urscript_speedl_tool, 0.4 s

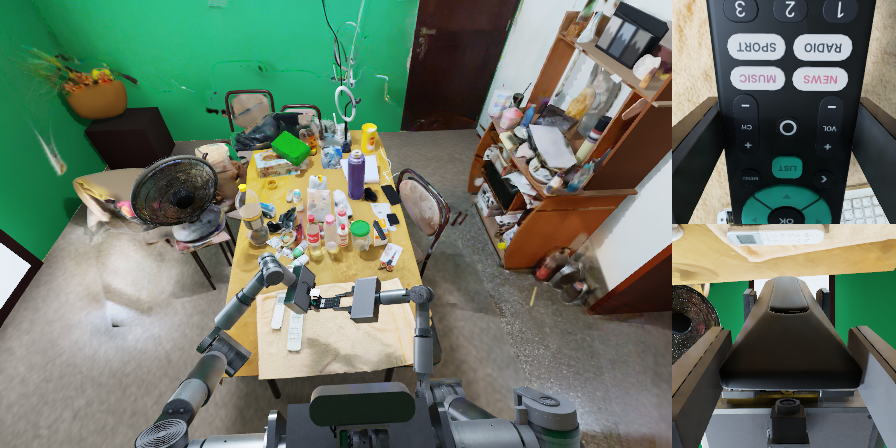R -15 1056 539, -87 47 16, -17 2 -99, 44. L -90 1090 553, 48 88 -5, -16 3 -99, 43. Camera 1266, -2 75 66, 100 2 0

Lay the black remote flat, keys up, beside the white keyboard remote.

speedl(in_tool([0.000, 0.000, 0.000, 0.00, 0.00, 0.00]), a=5) # right
rq_move(64) # right
speedl(in_tool([0.000, 0.000, 0.000, 0.00, 0.00, 0.00]), a=5) # left
rq_move(160) # left
